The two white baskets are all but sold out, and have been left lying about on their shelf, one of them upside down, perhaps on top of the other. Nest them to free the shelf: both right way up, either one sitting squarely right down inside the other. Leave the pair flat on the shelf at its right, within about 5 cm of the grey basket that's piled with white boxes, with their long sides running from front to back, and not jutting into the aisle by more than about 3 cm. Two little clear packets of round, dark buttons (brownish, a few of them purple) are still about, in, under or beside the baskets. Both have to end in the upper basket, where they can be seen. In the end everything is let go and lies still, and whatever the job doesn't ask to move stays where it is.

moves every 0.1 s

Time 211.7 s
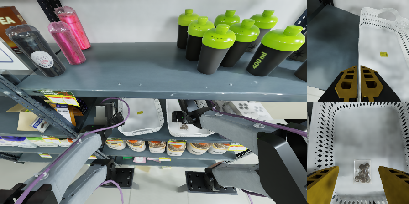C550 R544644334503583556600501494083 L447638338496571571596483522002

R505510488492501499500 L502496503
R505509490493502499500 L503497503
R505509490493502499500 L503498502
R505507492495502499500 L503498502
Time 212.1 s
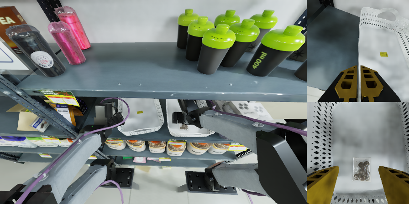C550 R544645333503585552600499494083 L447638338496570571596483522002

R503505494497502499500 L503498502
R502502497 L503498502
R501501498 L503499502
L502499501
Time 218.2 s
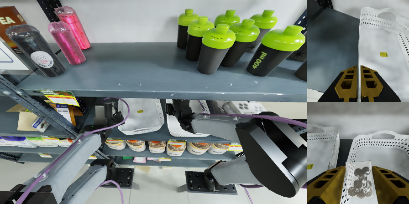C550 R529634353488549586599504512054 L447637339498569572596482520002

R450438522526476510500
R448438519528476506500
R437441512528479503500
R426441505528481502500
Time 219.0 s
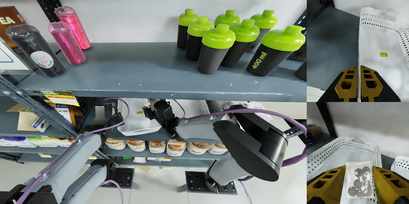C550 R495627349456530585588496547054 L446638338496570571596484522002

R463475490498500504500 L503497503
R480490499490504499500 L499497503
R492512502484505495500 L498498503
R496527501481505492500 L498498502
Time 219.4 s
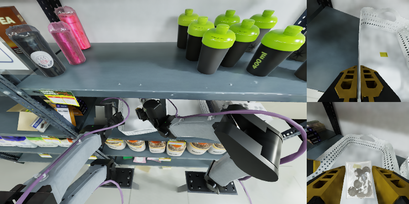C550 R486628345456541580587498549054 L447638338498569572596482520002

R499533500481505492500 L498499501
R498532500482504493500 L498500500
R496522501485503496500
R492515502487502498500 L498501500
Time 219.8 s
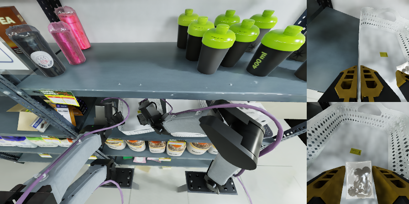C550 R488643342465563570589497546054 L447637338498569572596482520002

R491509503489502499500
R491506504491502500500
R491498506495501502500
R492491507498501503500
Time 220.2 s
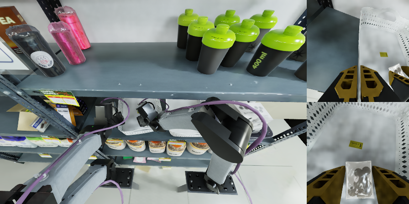C550 R487648341469571563589499546054 L447638338497569572596482521002

R493489507500501504516
R493488507501501504516
R492487508502501504510
R492485509502501504500
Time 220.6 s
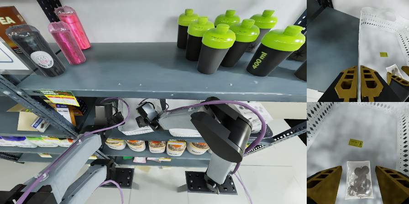C550 R487649341469572562589499545069 L447638338497569572596482521002

R492485509503501504500
R494488507502500504500
R497494503
R498496502
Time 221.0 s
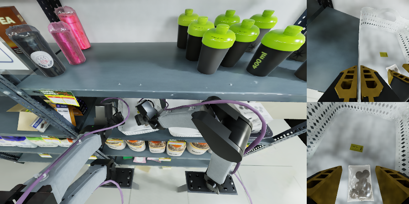C550 R486647342468571562589501545069 L447638338497569572596482521002

R498483502507500504500
R498469504513499507500
R498453505520499510500
R501440504526499512500
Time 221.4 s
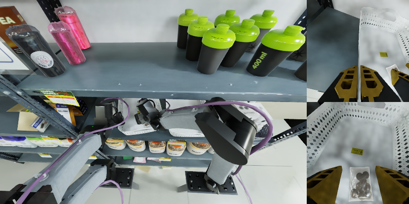C550 R486642343464564567589503545069 L447638338497569572596482521002

R501432506529499513500
R500430507531499513500
R504437501531501512500
R509443494531502511500
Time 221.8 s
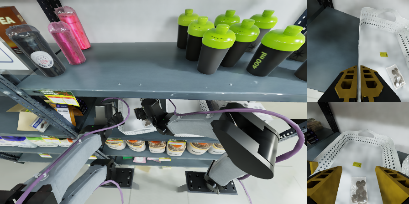C550 R486628346457544579589503546069 L447638338497569572596482521002

R523450482530506511500
R534451474530510511500
R549455467525515510500
R558459465520519509500
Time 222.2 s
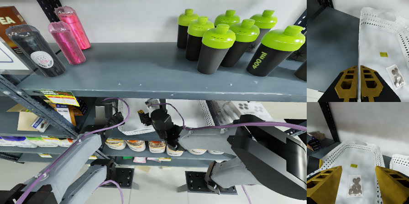C550 R495620336460520590591498541069 L447638338497569572596482521002

R566466465514523507500 L500500497503496497499
R571477466509525504500 L499501494506492494499
R575487467505527502500 L500496492510489489499
R579498468502528499500 L501491491513487486499
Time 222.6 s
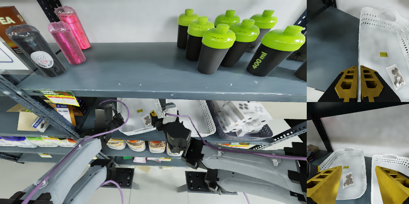C550 R512608325478506597597504522069 L447638337496566575593475526002

R582504471500529497500 L515480496513493484499
R583506473499529495500 L528472501512500483499
R583504475499530494500 L546474498508508487499
R582504476499530492500 L557476493505513491499
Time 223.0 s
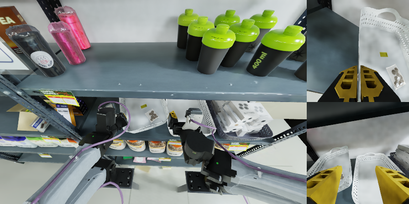C550 R531603317499502600599510501069 L454633336503558581589462524002

R579504479498529490500 L562475487505514496499
R575500481498528490500 L558475484505511499499
R566494483498525490500 L552476485505505501499
R560487485499523492500 L549476487505501503499
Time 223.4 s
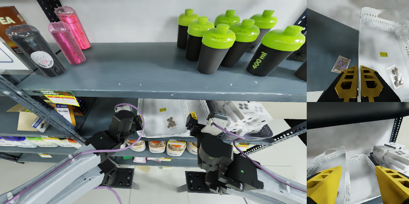C550 R554599310526501597596510474069 L481626329526554580591459498002

R551487487498519493500 L548475495505497503499
R543489488498516494500 L547476501506495504499
R528495491497511494500 L543478510507492503499
R517501493498507495500 L543477515508492502499
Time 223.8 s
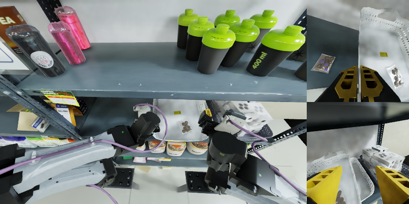C550 R564594307539501592592508461069 L500624327526556579594467493002

R509504495498504495500 L539476523509491499499
R507504496498503496500 L536478526509492498499
R507504496499503496500 L529484524508493498499
R506503496499502497500 L526488521507494499499
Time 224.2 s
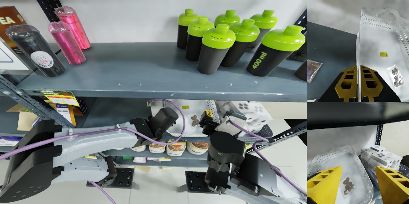C550 R565595307541501591591506459069 L513621333522552582595468495002

R505502497499502497500 L516489514506495499499
R504502498499501497500 L508489508505496499499
R502501499 L500489505504496499499
L498490504504496500499
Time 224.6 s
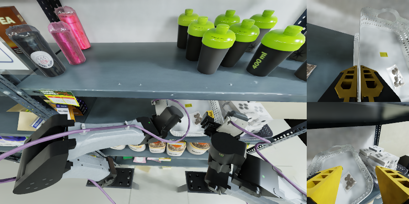C550 R567595306542501591590505458069 L516621335522551583594467495002

L498490504504496500499
R499502501 L498490504504496500499
R499502501 L499491503503497499499
R499502501 L500494502
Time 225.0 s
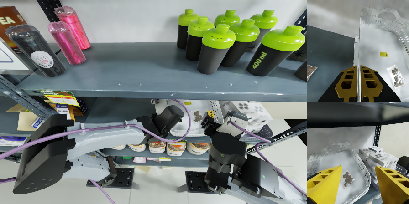C550 R567595306543501591590504457069 L516619336520549585594467497002

R498502501 L500498500
R498502501
R498501501
hold
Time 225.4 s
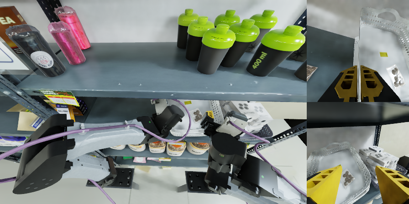C550 R567595306542501591590504458069 L516618336519548586594467497002

hold
hold
L504509503497500502499
L507518505494500504499
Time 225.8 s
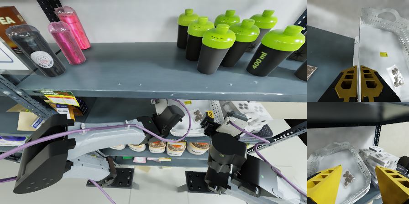C550 R567595306542501591590504458069 L517619336519548586594467498002

L510525508491500505499
L509531508489501507499
L506534505488501507499
L501535503487501507499
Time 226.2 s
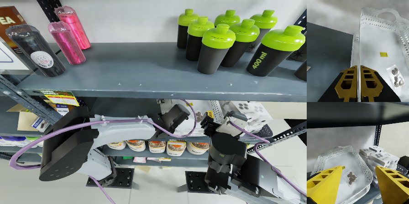C550 R566595306542501591591504458069 L521624339517553583596470500002

L498536501486501508499
L498536500486501508499
L497534499486501508499
L496532498487501507499
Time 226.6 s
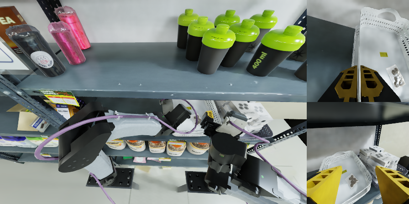C550 R566595306542501591591504458069 L522632340513561578597475503002

L495525496489501506499
L495519495492502505499
L494514495493502504499
L494512496494502504499
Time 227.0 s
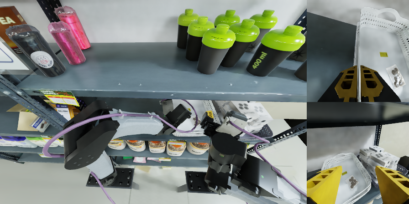C550 R566595306542501591591504458069 L522635340512564576597477504002

L494512496494502504499
L494512495494502504499
L495511496495502504499
L496509497496501503499
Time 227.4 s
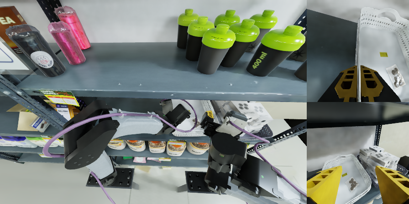C550 R566595306542501591591504458069 L521637339512567574598479504002

L497506498498501502499
L498504499
L499502499
L499502499
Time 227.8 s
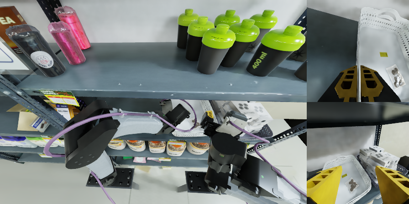C550 R566595306542501591591504458069 L521638339511568573598480504002

L499502499
L499502499
L499502499
L499502499
L499502499
L499501499
L499502499
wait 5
L499500500500499501523
L499500500500499501523
L499501500500499501516
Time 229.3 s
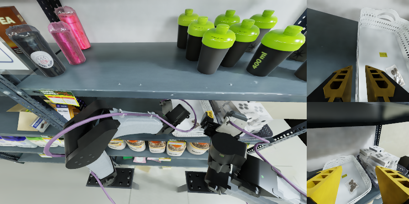C550 R566595306542501591591504458069 L521638339512568573598479503023

L498501500
L498501500
L498501500
L498501500
L498501500
L496492494505498501500
L494484488511497502500
L487474484517495503540
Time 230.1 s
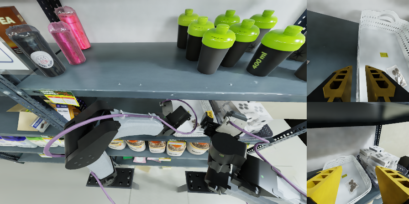C550 R566595306542501591591504458069 L520638337509565576598483504034

L480464483521494502540
L463461502519492502540
L449465518514491503521
L443484530505494506511
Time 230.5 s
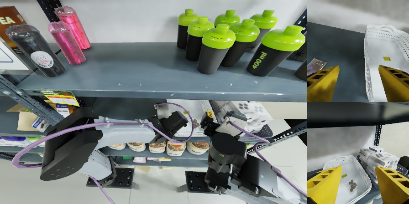C550 R566595306542501591591504458069 L509630338501554584599486508083

L443500535497497510500
L454514526489506510500
L465521515484515509500
L472524499482521506500
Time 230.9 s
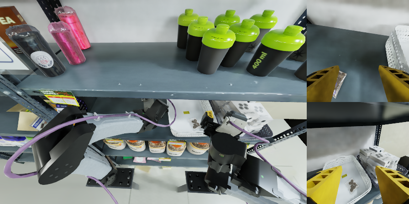C550 R566595306542501591591504458069 L490636348490561578599499514084

L476523489481525503500
L480521481483526501500
L482520476483526501500
L486521473484525501500
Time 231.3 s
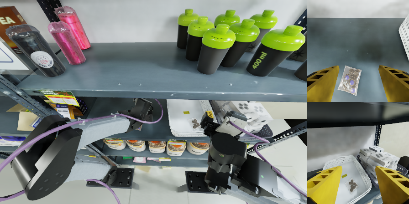C550 R566595306542501591591504458069 L478643345498574568600504498084

L489520472485524501500
L492518474487521500500
L494515475489519499500
L500509481492515498500
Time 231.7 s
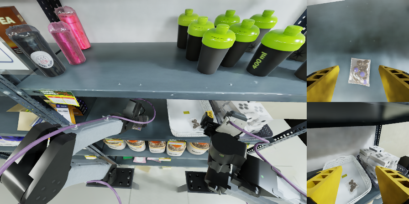C550 R566595306542501591591504458069 L472649339504582558599506485084

L505504486495512497500
L508500490498510497500
L507499492499507497500
L506498493499506497500
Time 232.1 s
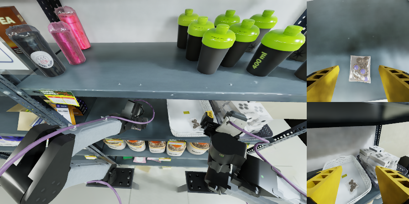C550 R566595306542501591591504458069 L473650338506583555598506480084

L505498493499505496500
L505498494499504497500
L503500496499503498500
L502501498
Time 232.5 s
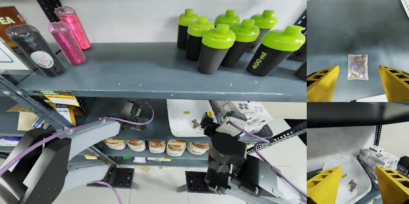C550 R566595306542501591591504458069 L474649337511583555597503476084

hold
hold
hold
hold
L497509501
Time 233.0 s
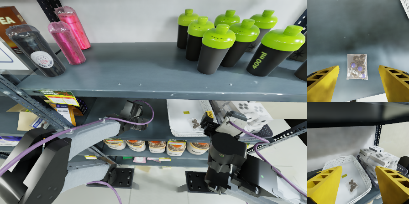C550 R566595306542501591591504458069 L474649336511583554597503475084

L496517501
L497517502
L501515506
L504511509504501499500
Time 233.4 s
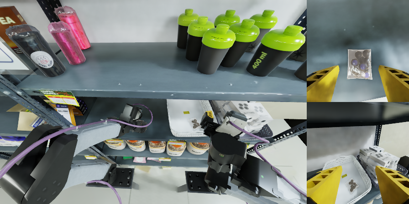C550 R566595306542501591591504458069 L472655334510585552597504475084

L504510509504501498500
L504510508504501498500
L504508509503501498500
L504507509503501499500
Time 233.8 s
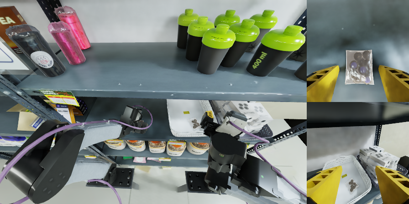C550 R566595306542501591591504458069 L473658335511584553597503475084

L503510506
L502512503
L500512500
L499512497
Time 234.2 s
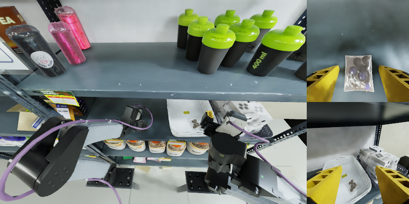C550 R566595306542501591591504458069 L474658338513581557597503474084

L499512495497500501495
L499512495497500501495
L498512494496499501490
L498512493496499501490
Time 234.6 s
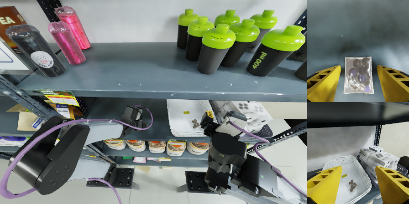C550 R566595306542501591591504458069 L474658339513580558597503474074

L498512492495499501490
L498512492495500502490
L497512491495500502490
L497512490494500502490
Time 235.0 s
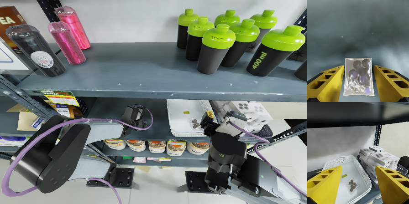C550 R566595306542501591591504458069 L474658339513580559597503474060

L497512490494500502490
L497512489494500502490
L497512489494500502490
L497512489494500502495
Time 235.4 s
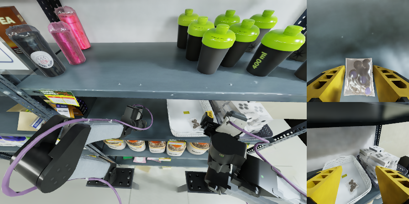C550 R566595306542501591591504458069 L474658339513580559597503474057

L497512489494499502495
L497512489494500502495
L496512489494499502505
L496512490494499502500
L496512490494500502500
L496512490494500502500
L497512489494500502500
L497512489494500502500
L497512489494500502500
L497494490494500502500
L497476489494500502500
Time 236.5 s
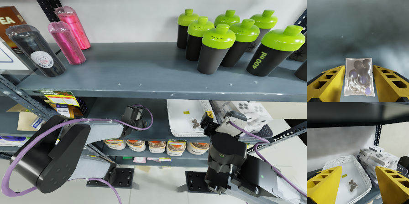C550 R566595306542501591591504458069 L474657338513581557597503474057

L507457498500501499500
L519441511508502495500
L534437528519503491500
L542441535524504488500
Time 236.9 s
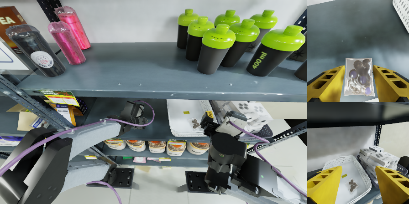C550 R566595306542501591591504458069 L478648338516580558595502470057

L545446539528503486500
L547442546532502484500
L550439549535501482500
L550435549536501481500
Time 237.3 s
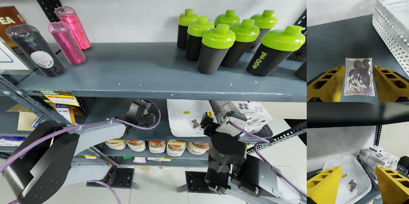C550 R566595306542501591591504458069 L491642344528567568593498463057

L552429547537501480500
L553423544538501479500
L561418540538501479500
L567412537538502479500
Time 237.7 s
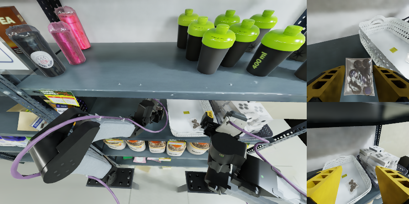C550 R566595306542501591591504458069 L507635351540548578590496456057

L572419527531501484500
L572430517525499490500
L563451507513496498500
L555472501503494505500
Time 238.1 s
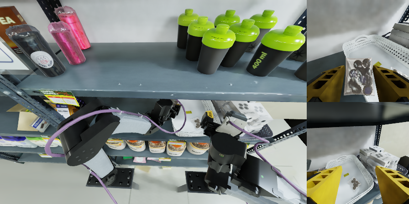C550 R566595306542501591591504458069 L530624352547534582587500450057

L538492499494490510500
L525508500489487513500
L515527501486485513500
L510539502486483512500
